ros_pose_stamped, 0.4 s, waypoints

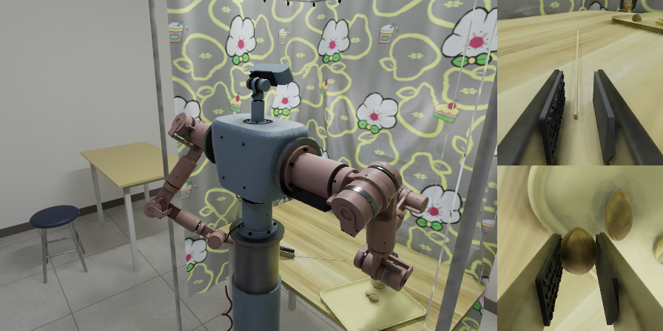R 399 -227 50, -6 8 -100, -83 -56 0, 22. L 273 91 15, 67 -72 -19, -73 -68 0, 20. Camera -629 -745 834, 59 74 -33, 78 -62 0
right_pose: {position: {x: 0.3987, y: -0.2267, z: 0.0496}, orientation: {x: -0.882, y: 0.468, z: 0.044, w: 0.021}}
right_gripper: {position: 0.0223}
left_pose: {position: {x: 0.2734, y: 0.0908, z: 0.0152}, orientation: {x: 0.706, y: -0.308, z: 0.585, w: 0.255}}
left_gripper: {position: 0.0197}

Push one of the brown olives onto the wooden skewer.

right_pose: {position: {x: 0.3977, y: -0.2291, z: 0.0489}, orientation: {x: -0.882, y: 0.469, z: 0.043, w: 0.019}}
right_gripper: {position: 0.0189}
left_pose: {position: {x: 0.2734, y: 0.0906, z: 0.0152}, orientation: {x: 0.705, y: -0.307, z: 0.585, w: 0.256}}
left_gripper: {position: 0.0000}
